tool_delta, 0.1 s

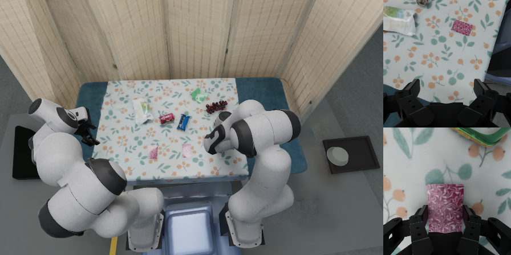R 167 1246 573, 0 100 0, 98 0 -19, 52. L -458 999 511, 32 94 12, 37 -1 -93, 85. Camera 1264, 1 87 49, 100 -1 0

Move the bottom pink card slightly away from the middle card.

R500500488500500500493 L500500500500500500500
